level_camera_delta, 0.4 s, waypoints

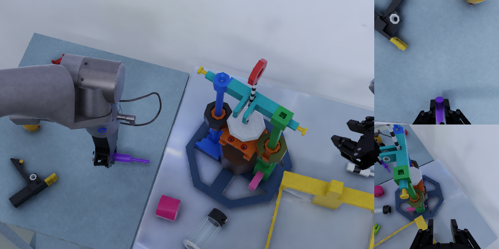R 240 819 347, -49 71 51, 72 0 69, 29. L -137 999 384, -1 100 -1, 15 2 99, 13. Camera 1031, 0 91 41, 100 0 0

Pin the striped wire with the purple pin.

R500500500500500500501 L539460460474468472487
